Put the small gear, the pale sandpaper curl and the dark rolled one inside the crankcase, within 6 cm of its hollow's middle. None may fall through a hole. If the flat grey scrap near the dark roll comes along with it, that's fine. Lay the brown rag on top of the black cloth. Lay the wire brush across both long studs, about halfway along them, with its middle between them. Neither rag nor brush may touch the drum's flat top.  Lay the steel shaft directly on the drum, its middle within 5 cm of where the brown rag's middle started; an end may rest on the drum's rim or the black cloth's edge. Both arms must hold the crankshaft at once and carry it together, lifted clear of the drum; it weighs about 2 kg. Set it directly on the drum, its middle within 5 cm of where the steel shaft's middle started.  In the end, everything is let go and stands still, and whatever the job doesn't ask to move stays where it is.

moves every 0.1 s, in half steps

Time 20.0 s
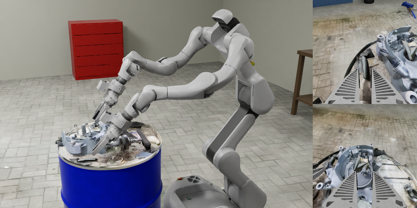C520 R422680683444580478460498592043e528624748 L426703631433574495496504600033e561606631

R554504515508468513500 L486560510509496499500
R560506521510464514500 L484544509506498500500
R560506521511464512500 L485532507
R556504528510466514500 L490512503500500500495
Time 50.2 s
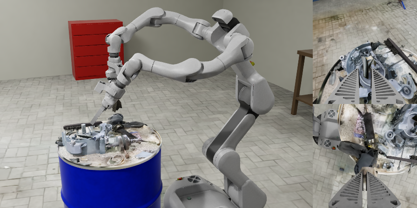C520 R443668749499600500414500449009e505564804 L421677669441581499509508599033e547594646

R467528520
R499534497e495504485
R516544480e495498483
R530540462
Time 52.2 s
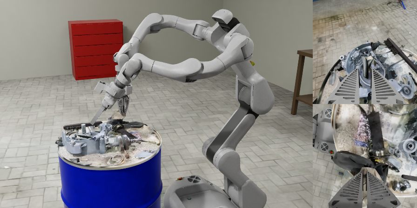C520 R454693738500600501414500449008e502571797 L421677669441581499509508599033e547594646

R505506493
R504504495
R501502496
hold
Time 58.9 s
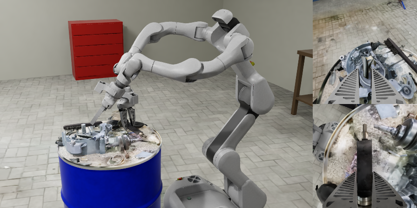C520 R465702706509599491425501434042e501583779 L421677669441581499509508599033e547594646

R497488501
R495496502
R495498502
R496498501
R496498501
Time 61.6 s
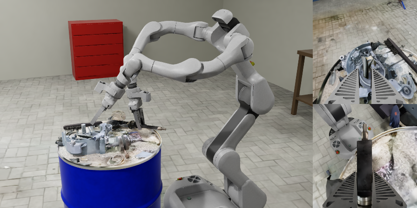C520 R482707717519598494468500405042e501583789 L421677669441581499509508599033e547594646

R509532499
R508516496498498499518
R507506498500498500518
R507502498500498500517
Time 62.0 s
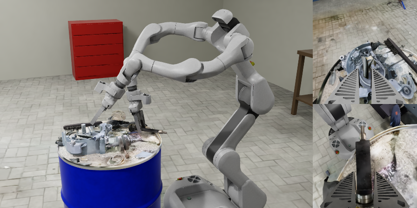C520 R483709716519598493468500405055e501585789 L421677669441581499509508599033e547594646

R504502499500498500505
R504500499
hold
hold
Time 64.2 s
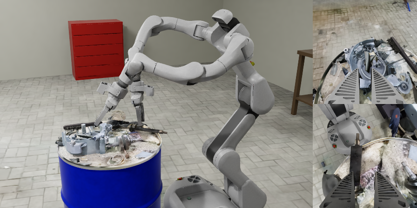C520 R483694708509599490483492402057e501573789 L427677665445584499498499600033e550599642

R497478437491472525494 L559524483515480486500e523526476
R497478437491472525492 L558524485515482486500e524522474
R497480437489470524500e501488485 L552514465515478488500
R499480438489470524495e500492487 L555516471515480488500
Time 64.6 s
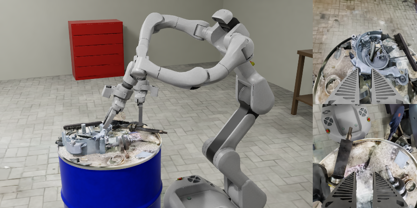C520 R481690697496599485502485401049e501569785 L437679662451587502484490598033e554604639

R500484441490472522500 L558522480515480488500
R500484439489472524495 L557520482515480488505e531446430
R499480438489474524500 L551510452513476488505
R503488463495484513500 L525490437506480496500
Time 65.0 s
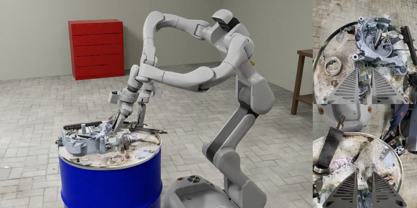C520 R481686684483596476524480405043e501567782 L449684660460591506470480593037e560599629

R500492470496486511500 L514492454505484498500
R497492465495482513500 L523506483508488494500e514474477
R499492466493482513500 L520506479506488496500
R502496477497488509500e499506497 L509498482504490499500
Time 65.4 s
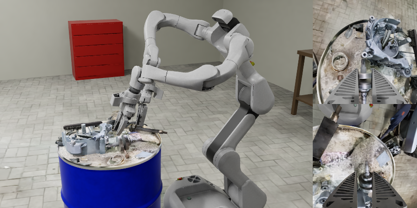C520 R481684678479593470535479409043e501566780 L453685656462592507463478590037e562595625

R498506487498494506500 L505506493
R500516489 L503514497e495474496
R498518493499498502500 L500514500e492468499
R498516493 L487490489
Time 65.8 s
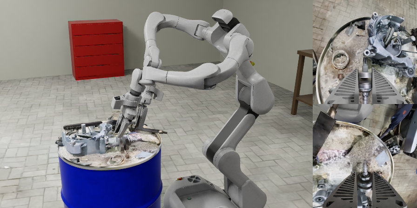C520 R480685675477592469538479410043e501568779 L454688655463592508461477589037e562592624

R498516495 L491494497
R497516497499498502500 L496506499501498498500
R497516497 L498508499e490476503
R499514496 L497506501e491470501
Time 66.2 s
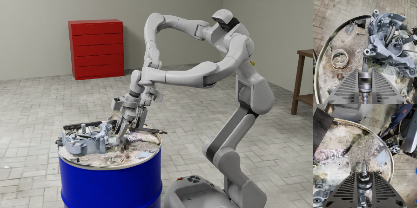C520 R480687674476592468538479410043e501569778 L454690656464593508460477589037e561590624

R499512497 L490488492
R500508500 L491488497
R499506502 L498496499
R499506502
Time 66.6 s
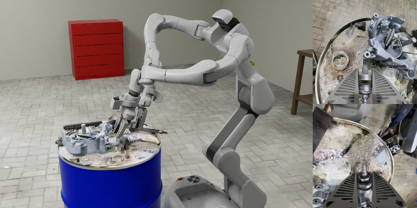C520 R479688674476592468538479410043e501570777 L453689655463593507460477589037e561588624

R499506502
R501506503
R501506503
hold
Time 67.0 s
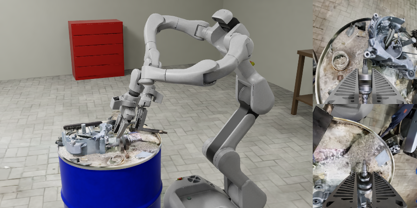C520 R479688674476592468538479410043e501570777 L453689655463593507460477589037e561588625

hold
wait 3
R496520492500498500500 L490522503
R490542486 L482542504
R488560481 L476560502
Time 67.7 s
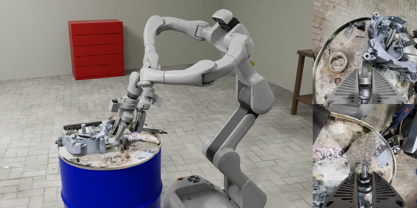C520 R477693672476592468539479411043e501574775 L450693655462592508460476588037e558589627

R486568478 L476570507
R490560481502498501495 L482560509
R494548487503498499495 L487548508
R498536489 L490538505
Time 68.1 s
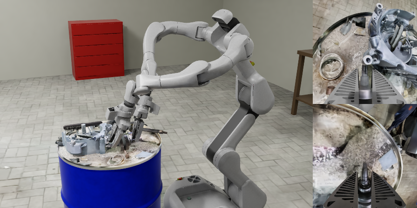C520 R475703668476592468540480411038e502581770 L446703656462592508460476588037e553591634

R497532490e505534491 L492534504
R500520494500500500493e503524499 L497522503500500500494
R503508497498500499493 L502510501500500500494
L503504499
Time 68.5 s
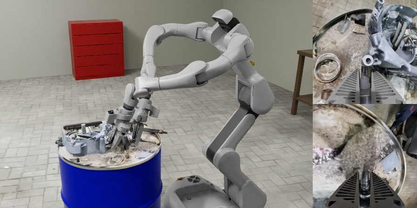C520 R475707668477592468541480411030e503585769 L445707657462592508460476588031e551592637

R499496497 L501502496
R499496497 L501502498
R499496497 L501502498
R499496496 L499502497
R499496496
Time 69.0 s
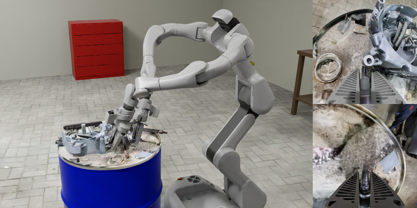C520 R475707668477592468540479411030e503585769 L445707657462592508460476588031e551592637

R501498498500500500493 L500500500500500500493
R500498500500500500493 L500498500500500500493
R500498500500500500493 L500498500500500500493
hold
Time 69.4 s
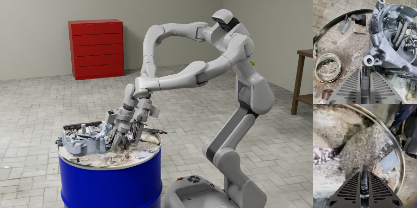C520 R475707667477592468540479411022e502585769 L445707657462592508460476588025e551592637

R498496499500500500491 L500498500500500500489
R497496501500500500491 L500498500500500500489
R511492506500500500479 L513494507500500500476
R523488512500500500479 L526490511500500500476
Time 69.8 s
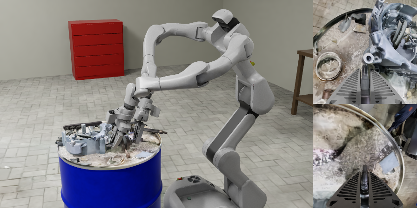C520 R477706668477592468541479411021e502584770 L447706657463593507460477589025e553593635

R529478514500502500479 L531480513500498500476
R529470514 L533472514
R518448509 L520450509
R505430504 L509430505
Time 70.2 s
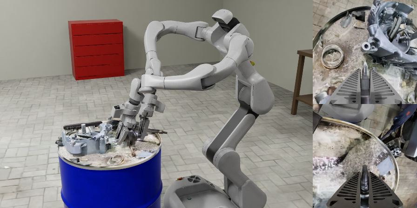C520 R483702671478592469540480411021e501580773 L453702660464593507460477589025e559594628

R496422499 L498422499
R494422498 L496422501e506452483
R494434500e500474519 L497434501e502448488
R493440495e498482516 L492436497
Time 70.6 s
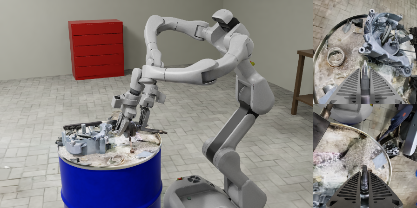C520 R484687672478592469540479411021e501572776 L454688660463593507459477588025e560586625

R493452495 L494446498
R496460501 L497456501
R494474500 L497472501e499470497
R494486498 L496484501e497474501
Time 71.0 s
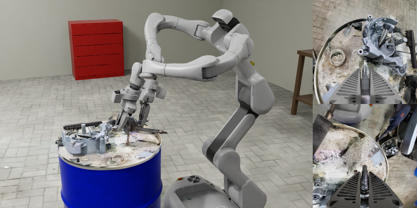C520 R484681672478592469540479411021e501569778 L454682660463593507459477588025e561582624

R493492495 L494488500
R492494497 L494490500
R494496498 L496492501
R494496498 L495492502
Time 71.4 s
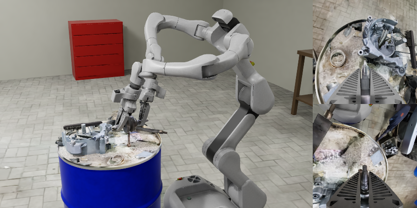C520 R483681671477592468540479411021e501569778 L454681660463593507459477589025e560580624

R494498498 L495494502
R496500501 L497496503
hold
hold
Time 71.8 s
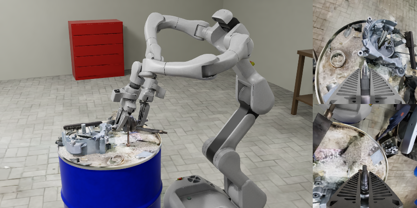C520 R483680671477592468540479411021e501569778 L454681660463593507459477588025e560580624

hold
hold
R502502511 L504502514
R507504522 L508504524
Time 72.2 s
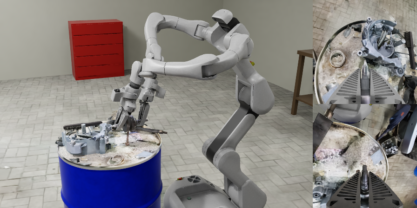C520 R483680672477592468540479411021e501569780 L454680661462592507459477588025e560580624

R516506538 L517510542501502498490
R520508545 L521512550e497484503
R516508550500502500490 L517514555500504500490e491478507
R507504545 L506502549
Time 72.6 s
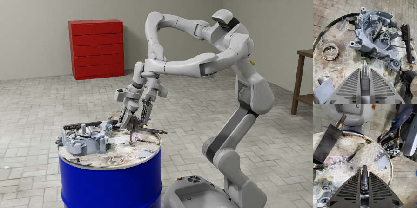C520 R487683682477592469539480410021e501568787 L457683671463593508460477589025e559579625

R495504545 L496502547
R492510546 L493512550
R486510550e505510551 L488516553e468486536
R483508549e507512553 L483516553e464478542
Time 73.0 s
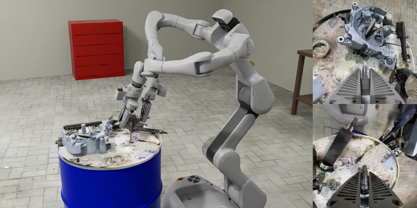C520 R484685692476592469539480410021e502568796 L455685680463593508460476589024e555578630

R477508547 L478504551
R479510548 L479506552
R483508543 L485510548
R487508536 L490514541e475484540
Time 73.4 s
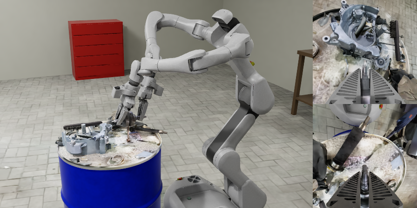C520 R480687701476592469539480410021e504569804 L451686689462592508460476589024e549577637

R493516521 L495524526e480484533
R493520508 L493522513
R496540499 L497542503
R501558498 L503562503
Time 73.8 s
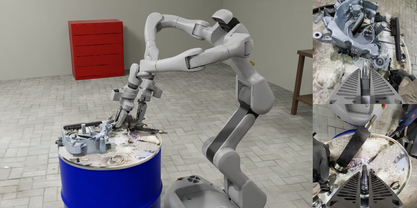C520 R479691703476592469539480410021e504571805 L449690692462592508460476589024e547576642

R505566498 L508572503
R505566498e496550492 L506570502
R503552497e499544496 L506556502e491518520
R505540498 L506542502e492510516
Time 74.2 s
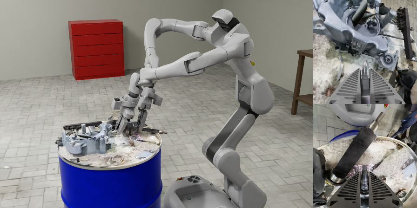C520 R479704703476592469539480410021e503580803 L450703692463592508461476589024e545582645

R502524494 L503526499
R500516494 L501518498
R502508494498500499522 L504514499500502500519
R501504496498500499522 L504508499500502500519
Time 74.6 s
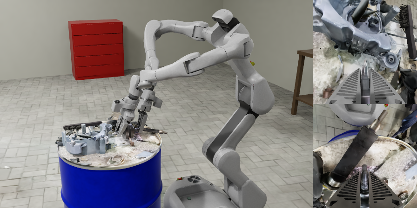C520 R479706703476592469539480410030e503582803 L449706692462592508461476589031e545583647

R501500496500500500520 L503506499500500500518
R506504500 L504508495
R508504501 L506508496
R508504501 L506506496
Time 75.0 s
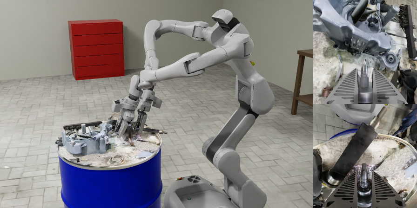C520 R478706702475592469539480410040e503582802 L450706693462592509461476589041e545583646

R508504503 L503504497
R512486508 L508484496
R514468514 L515466495
R516440521 L520436492
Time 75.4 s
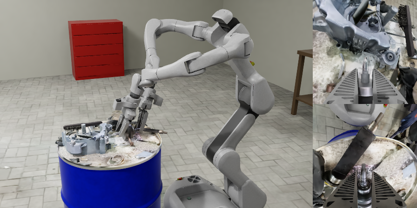C520 R480703703476592469539479410040e504580804 L452704692463592508461477589041e546582644

R518424528 L526422492e520446461
R516414527 L522410491e522440463
R512410521e523466550 L517406489
R507426515e518478538 L509420493
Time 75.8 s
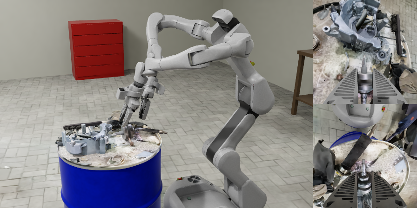C520 R483686708476592469539480410040e507572812 L457686691463592508461476589041e550571636

R506444508 L506440496
R503468503 L503468499
R500486500 L500486500e499486502
hold
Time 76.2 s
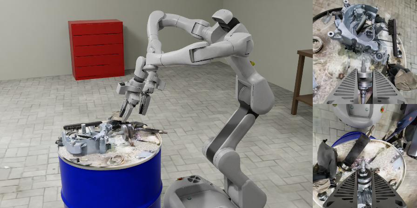C520 R483681709476592469538480410040e508570815 L457681690462592508461476589041e552567635

hold
R504498501
R504498501 L503502503
hold
